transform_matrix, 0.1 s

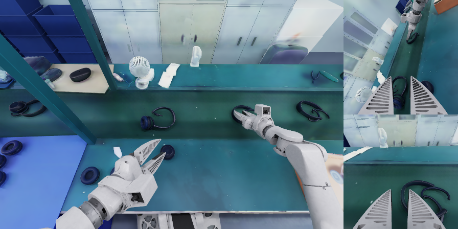R 464 -454 92, 81 -13 -57, -18 -98 -4, 42. L 274 45 279, 63 -62 -47, -69 -15 -71, 44. Base. Camera 80 44 744, 57 -13 -81, -22 -98 0
right matrix: 0.555 -0.178 0.812 0.464 -0.131 -0.983 -0.127 -0.454 0.822 -0.036 -0.569 0.092; gripper: 0.042
left matrix: -0.366 -0.686 0.629 0.274 -0.772 -0.154 -0.617 0.045 0.520 -0.711 -0.473 0.279; gripper: 0.044
base: 0.000 0.000 0.000

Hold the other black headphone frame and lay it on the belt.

right matrix: 0.555 -0.178 0.813 0.467 -0.130 -0.983 -0.127 -0.457 0.822 -0.036 -0.569 0.086; gripper: 0.044
left matrix: -0.365 -0.686 0.629 0.274 -0.773 -0.153 -0.616 0.045 0.519 -0.711 -0.474 0.279; gripper: 0.043
